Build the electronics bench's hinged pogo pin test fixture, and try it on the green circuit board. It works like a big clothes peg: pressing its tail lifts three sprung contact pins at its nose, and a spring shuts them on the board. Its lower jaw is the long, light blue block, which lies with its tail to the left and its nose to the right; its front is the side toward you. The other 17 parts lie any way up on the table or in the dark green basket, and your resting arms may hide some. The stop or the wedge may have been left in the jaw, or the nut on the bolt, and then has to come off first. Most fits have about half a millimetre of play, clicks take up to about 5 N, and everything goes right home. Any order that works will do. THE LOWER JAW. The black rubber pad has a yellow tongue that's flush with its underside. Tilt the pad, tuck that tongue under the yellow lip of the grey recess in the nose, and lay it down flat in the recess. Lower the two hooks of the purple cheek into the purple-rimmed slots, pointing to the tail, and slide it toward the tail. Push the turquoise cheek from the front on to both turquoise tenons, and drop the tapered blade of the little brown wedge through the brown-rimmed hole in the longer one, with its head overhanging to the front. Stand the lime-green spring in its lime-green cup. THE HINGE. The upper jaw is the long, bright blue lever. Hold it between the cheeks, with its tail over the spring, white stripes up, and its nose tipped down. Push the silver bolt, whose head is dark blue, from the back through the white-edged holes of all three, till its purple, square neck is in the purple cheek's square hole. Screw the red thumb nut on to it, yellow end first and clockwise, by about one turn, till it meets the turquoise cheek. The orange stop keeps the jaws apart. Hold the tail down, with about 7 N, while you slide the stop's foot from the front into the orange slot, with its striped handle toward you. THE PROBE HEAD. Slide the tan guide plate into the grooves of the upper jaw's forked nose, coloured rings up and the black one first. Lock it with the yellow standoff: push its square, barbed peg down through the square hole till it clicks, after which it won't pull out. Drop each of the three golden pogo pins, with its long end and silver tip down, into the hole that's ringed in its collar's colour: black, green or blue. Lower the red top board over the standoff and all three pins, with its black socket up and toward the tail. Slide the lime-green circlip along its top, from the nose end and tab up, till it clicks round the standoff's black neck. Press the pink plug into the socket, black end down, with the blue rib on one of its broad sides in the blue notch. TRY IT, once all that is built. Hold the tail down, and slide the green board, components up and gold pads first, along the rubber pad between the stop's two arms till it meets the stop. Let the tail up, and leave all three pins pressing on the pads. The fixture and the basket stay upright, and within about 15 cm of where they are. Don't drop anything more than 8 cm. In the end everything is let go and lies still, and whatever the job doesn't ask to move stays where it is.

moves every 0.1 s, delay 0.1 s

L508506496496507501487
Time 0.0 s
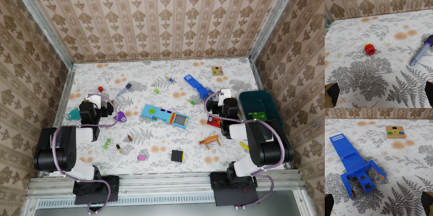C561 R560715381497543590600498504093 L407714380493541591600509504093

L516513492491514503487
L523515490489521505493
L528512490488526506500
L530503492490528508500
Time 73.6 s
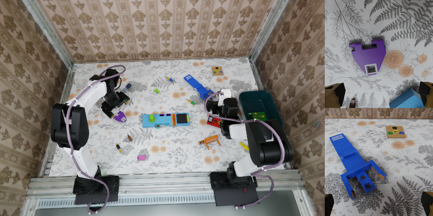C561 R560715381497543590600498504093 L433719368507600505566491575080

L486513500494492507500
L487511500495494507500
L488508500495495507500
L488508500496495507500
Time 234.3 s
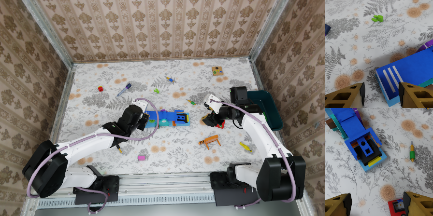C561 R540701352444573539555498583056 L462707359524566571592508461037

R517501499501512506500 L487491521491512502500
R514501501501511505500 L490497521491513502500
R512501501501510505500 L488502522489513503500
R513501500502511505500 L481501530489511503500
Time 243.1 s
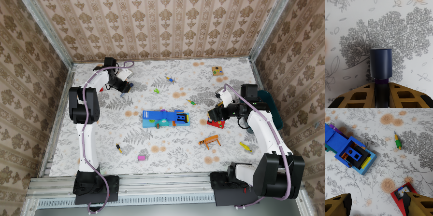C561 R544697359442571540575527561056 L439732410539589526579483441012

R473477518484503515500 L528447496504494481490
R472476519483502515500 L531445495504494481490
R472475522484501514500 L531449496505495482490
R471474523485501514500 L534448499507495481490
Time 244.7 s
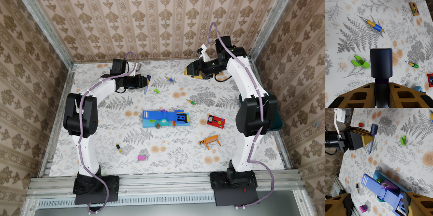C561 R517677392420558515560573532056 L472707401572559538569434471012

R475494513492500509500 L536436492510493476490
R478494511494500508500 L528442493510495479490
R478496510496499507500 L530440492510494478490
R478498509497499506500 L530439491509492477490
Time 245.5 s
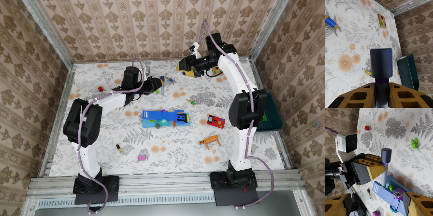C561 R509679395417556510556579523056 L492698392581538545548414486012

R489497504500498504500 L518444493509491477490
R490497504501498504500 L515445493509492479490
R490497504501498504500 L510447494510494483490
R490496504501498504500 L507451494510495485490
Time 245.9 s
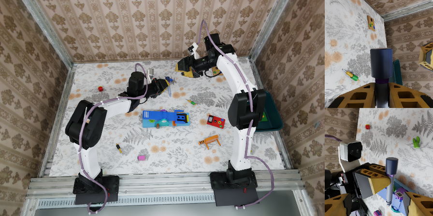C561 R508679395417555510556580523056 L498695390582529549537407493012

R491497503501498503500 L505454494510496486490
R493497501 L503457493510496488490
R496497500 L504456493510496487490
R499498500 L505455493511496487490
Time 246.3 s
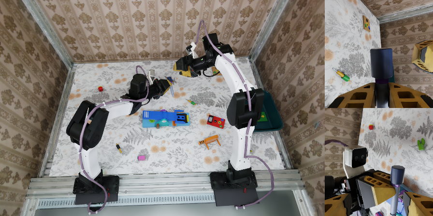C561 R506679396416553509553581524056 L500695389582526551532405497012

L505456493511496487490
L505458492510497487490
L502460494510498489490
L500461495511498491490
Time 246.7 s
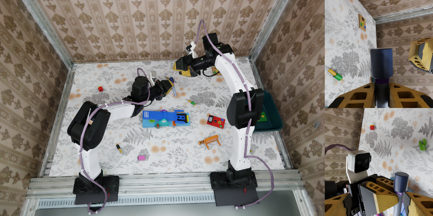C561 R506678396415552509553581525056 L502693387582523552527404499012

L498462497512498492490
L498462496512498492490
L498463496512499493490
L498464495511499493490
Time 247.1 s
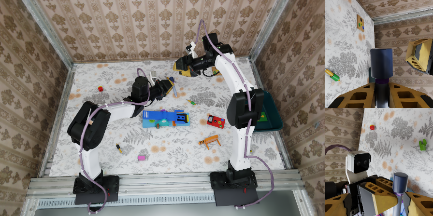C561 R506678396415552509553581525056 L502693388582521553526403499012

L499464496511499493490
L500466498510499494490
L500476500508500495490
L500489501504500497490
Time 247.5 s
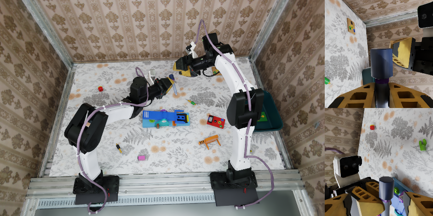C561 R506678396415552509553581525056 L502684386583513555521403490012

hold
L499503501
L499505501
L499506501
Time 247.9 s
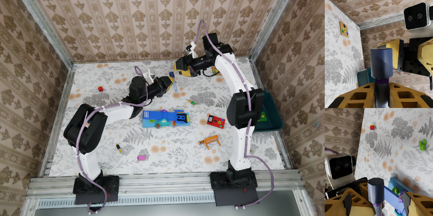C561 R506678396415552509553581525056 L502682387583510555520403488012

L499505501
L500505501
L500505501
L500505501
L500505501
L500504500
L500505500
L500504500
L500504500
L500504500
L500504500
R494502503502501500500 L500504501
R488503506503500500500 L500504501
R488504506504500500500 L501503500
R486507503502500500500 L501503500
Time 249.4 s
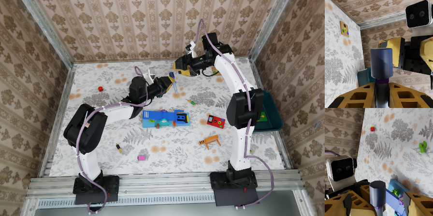C561 R504678397415552510553581526056 L502683387583510555520403489012

R488511502500500500500 L501503500
R490513501 L500503501
R490512500 L500503501
R490513500498500499500 L500503501
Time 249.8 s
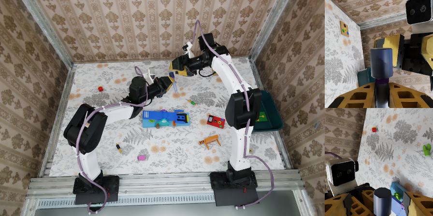C561 R501679397415551510552581527056 L502683387583510555520403489012

R490513500 L501502500
R491512501 L500501500
R492513501
R493514501
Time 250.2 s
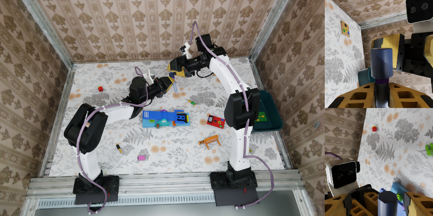C561 R499679397415552510552581527056 L502683387583511555520403489012

R494515500
R495513501
R497511501
R497510501
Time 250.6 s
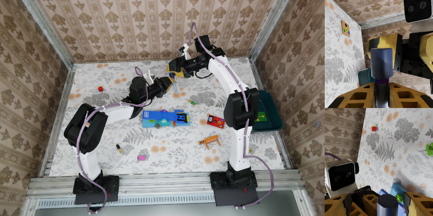C561 R498681397415552510552581526056 L502684387583511555520403489012

R497510501
R497510501
R498509500
R498508500
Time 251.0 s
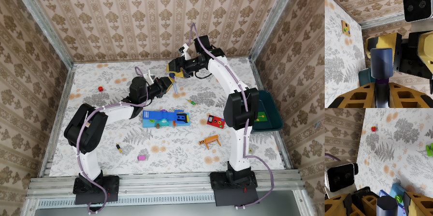C561 R498682397415552510553581526056 L502684387583511555520403490012

R499505500
hold
hold
hold
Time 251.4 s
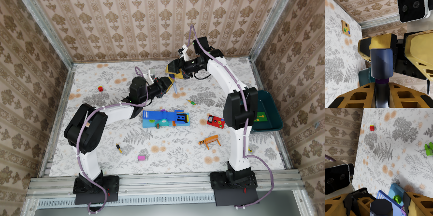C561 R497683397415552510553581526056 L502684387583511555520403490012

hold
R501499500499500500460
R500499500499499500460
R500499500499499500471
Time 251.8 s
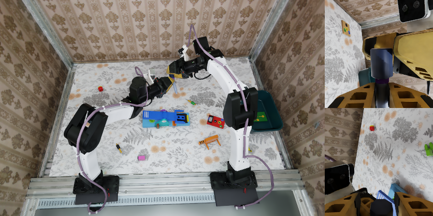C561 R498684397416553510554580525021 L502684387582511555520403490012

R499496498500499501488
R500495498500499501489 L501498500
R500495498500499501489 L501498500
R500495498 L500498500
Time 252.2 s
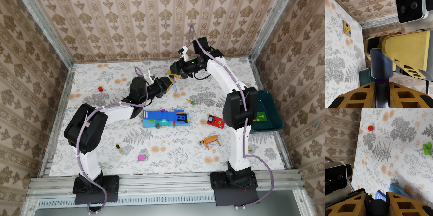C561 R498685397416553509554581524021 L502684387582512555520403490012

R500495498 L500498500
R500495498 L501498500
R500495498
R500496498
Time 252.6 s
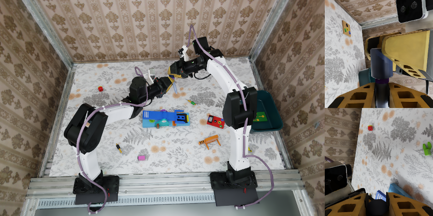C561 R498684397416553509554580525021 L502684387582511555520403490012

R500497498
R499497498
R499497498
R500497498
R500497498
R500497498
R499497498
R499497498
R500497499
R499497498
R499497499
R499497499
R499498499
R499498499
R499498499
R499498499
R499498499
R499498499
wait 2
L500501500500500500514
L500501500500500500512
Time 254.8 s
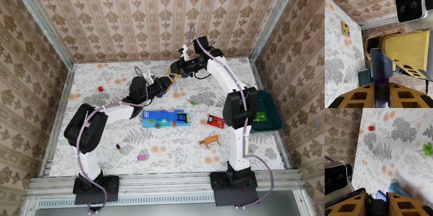C561 R498684397416553509553581525021 L502683387583511555520403489013

L499501500500500501510
R503504505503503496490
R503505506503503496490
R503505506503503496490
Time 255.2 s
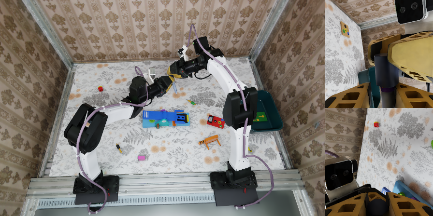C561 R497682395414550506550583524021 L502683387583510555520403488024

R503505506503503496490
R503505506503503496490
R502504505502502497490 L495500495499501500500
R502503503502502498490 L490498489499502499500
R501502501 L486497486
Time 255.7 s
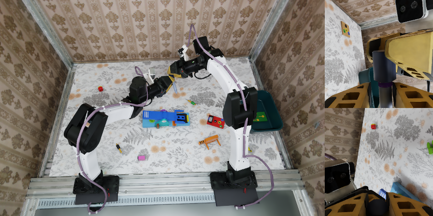C561 R497684397415552508553581524021 L502685386583512555521403489024

L482496484
R501495501 L481488485
R502493502 L485486489502501498500
R502493501 L488486490502501498500
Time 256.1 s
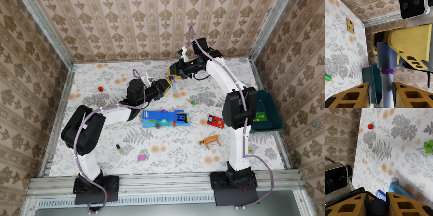C561 R497685396416553508553581524021 L498686384583514555522403491024

R501494500 L489486489503501498500
R500496500 L487487488502501498500
R500498500 L486486489503501498500
L486485490503500498500
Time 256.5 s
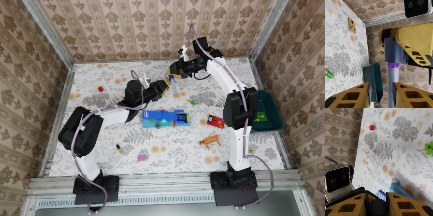C561 R497684396415553509553581526021 L496686382583514555522403492024

L488485491503501498500
L491486491503501498500
L493487492503501498500
L494488492503501498500
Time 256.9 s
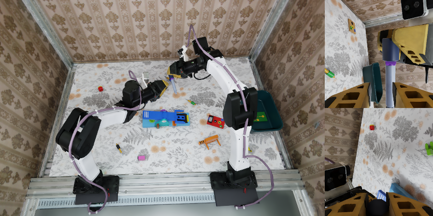C561 R497684396415553509553581526021 L495685382582514555522403491024

L494488493503501498500
L495487493503501498500
L496487495503501498500
L498490497503501498500
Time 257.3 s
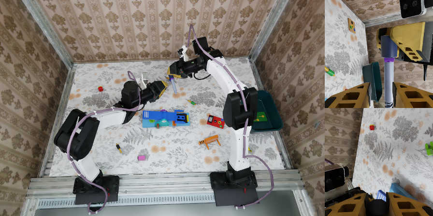C561 R497684396415553509553581526021 L494683380583513555521403490024

L499496499
hold
hold
hold
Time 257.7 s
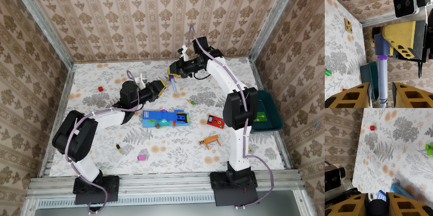C561 R497683396415552509553581526021 L494682380583511554520403489024

hold
hold
hold
L500502500
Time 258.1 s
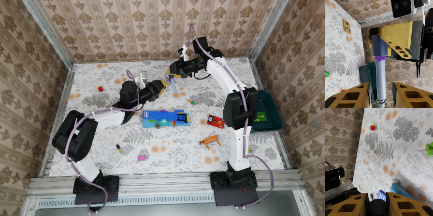C561 R497683396415552509553581526021 L494682380583510554520403488024

L500502500
R508509508499503497490 L498509490500507505540
R517517517499506494490 L496516480501514510540
R512528526498510491490 L489520476504518514524
R506542534496514488490 L485520473506520517500
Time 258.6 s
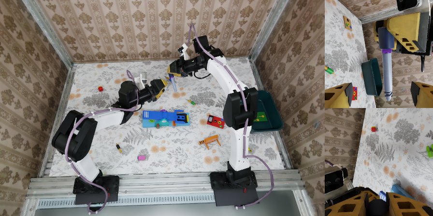C561 R498681399416552512554580527021 L492685378587514548524404483064

R495557533493514488490 L484516475507519516500
R488564530492513489490 L485515476506518515500
R484557524493511490490 L489515478504516513500
R479552519495509492490 L487516478504516514500
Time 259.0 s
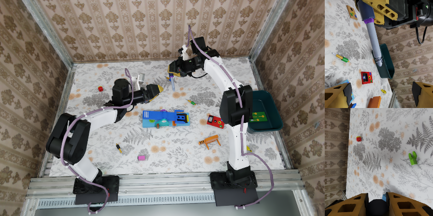C561 R496694405422561516563577514021 L486688373591522536534411470066

R478548517497509493490 L484514478506517515500
R480547513499508495490 L482511479508517516500
R483550509499507495490 L482506480510518515500
R489555502497505495490 L483505479511519515500
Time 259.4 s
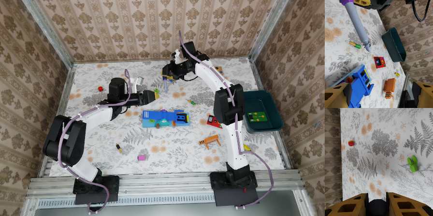C561 R489701407424563519565575510021 L480693369591533527542419458066

R493558497496504495490 L482505478510520515500
R497555494496503495490 L482506479510520516500
R499550492497503495490 L483506478511520516500
R500541492498503495490 L484508479511520516500
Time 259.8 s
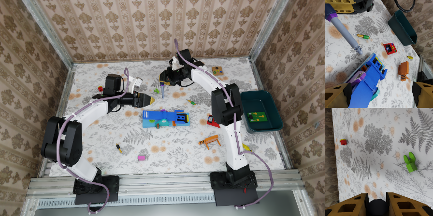C561 R487711404426565517566575506021 L475693367588544519545435439066

R501533493500502496490 L484511479510520516500
R501525494501502497490 L484514482509520517500
R501519494502502497490 L484518484509519518500
R501517490501502497490 L484524485508518519500
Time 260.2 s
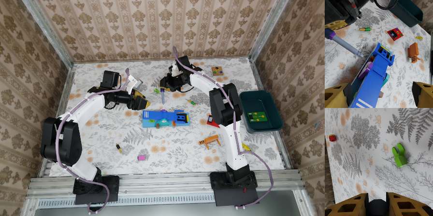C561 R487720400427567514567574502021 L470693365583554512540458419066

R502514487501502496490 L484527485507518520500
R501507491502501497490 L486526486507518520500
R501499498504502497490 L487525487507518520500
R501494503505502498490 L489525486507518520500
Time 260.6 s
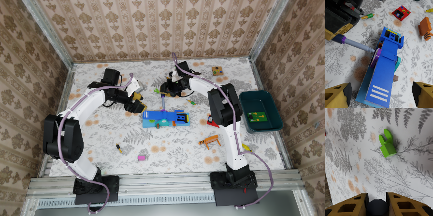C561 R487724396428568512568573500021 L467697365576565510533476409066

R501495503505502498490 L490525486506517520500
R502496502504502498490 L492525486505517520500
R502497501504502498490 L496524485505517519500
R501498501504501498490 L500522483503516516500
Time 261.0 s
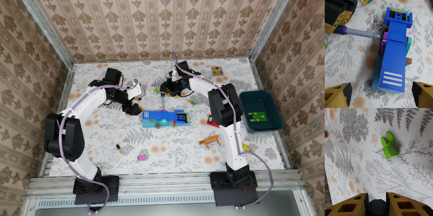C561 R488723397428568514569573501021 L464702364565575511521495402066

R500499501502501498490 L501520482501514514500
L502519485499512512500
R501502500 L502519487498510511500
L502519486496507509500
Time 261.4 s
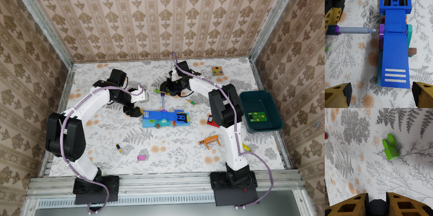C561 R487722397429569517570571503021 L465704364559580511510506401066

L503518485493504507500
L503518484491503506500
L503520483490502505500
L503522483490502505500
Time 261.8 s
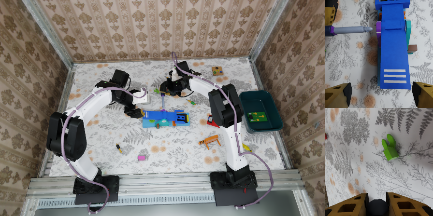C561 R487722397429569517570571502021 L466706363557582510506508401066

L502521483490502505500
L502519485491501505500
L501517486491501504500
L501516486491501504500
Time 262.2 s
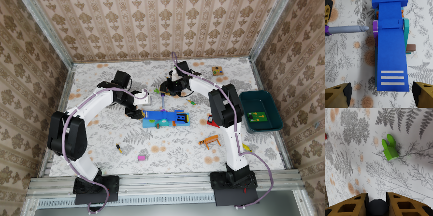C561 R487722397429569517570571502021 L467707362556582509506508400066

L500515486491501504500
L500515486491501504500
L500513487491501504500
L499509489493500503500
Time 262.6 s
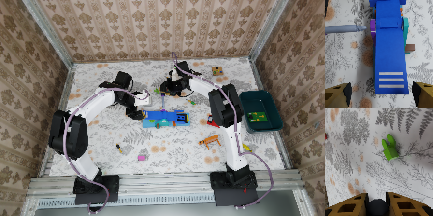C561 R487722397429569517570571502021 L468710361555583506504505400066

L498504491495499502500
L498501494497499501500
L498500496
L499499497
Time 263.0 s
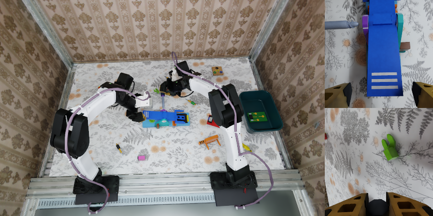C561 R488722397429569517570571502021 L467711360554584503504501400066

L499499499
hold
hold
hold
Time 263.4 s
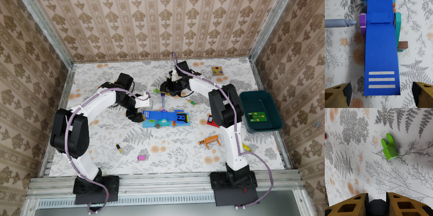C561 R488723397429569516570571502021 L467711359554584502504500400066

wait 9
L505503503
L508508505502500499500
L508508505
L509511504
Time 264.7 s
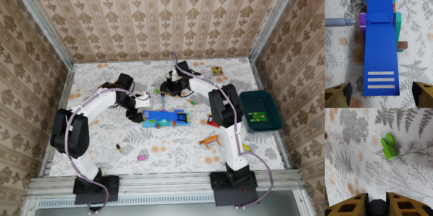C561 R488723397429569516570571502021 L467712359554584502505499400066

L510511506
L510513505
L509514505501501500500
L508514505
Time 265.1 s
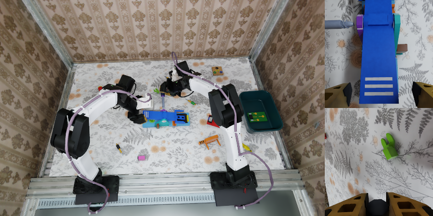C561 R488723397429569516570571502021 L469713358554584502505500400066

L508514505
L508515505
L508515504
L507515504500500500500
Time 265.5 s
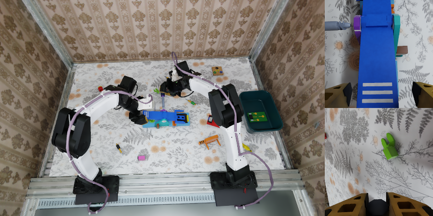C561 R488723397429569516570571502021 L470715358554584502504500400066

L506512505
L505510505
L505509505
L504509505
